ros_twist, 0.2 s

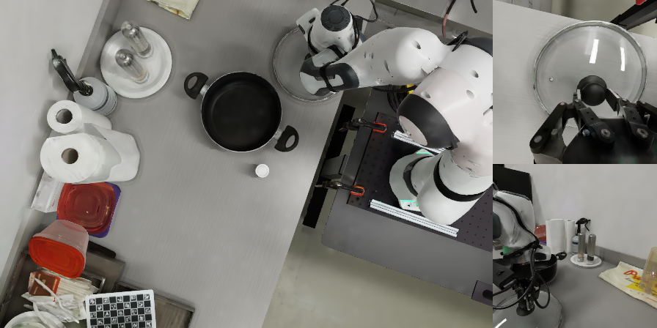R 390 -244 71, -2 2 -100, -21 98 2, 44. Camera 461 186 1487, 1 -4 -100, -94 -34 0

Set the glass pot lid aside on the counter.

twist: {linear: {x: 0.002, y: 0.000, z: -0.030}, angular: {x: 0.00, y: 0.00, z: 0.00}}
gripper: {position: 0.004}
